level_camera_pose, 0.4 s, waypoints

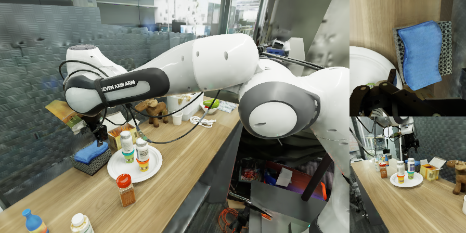R -310 400 528, -20 97 10, -81 -22 54, 82. Camera 530, 0 49 87, 100 0 0
R422600382480597510419478554082

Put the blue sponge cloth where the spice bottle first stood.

R419615382479597508417478550083
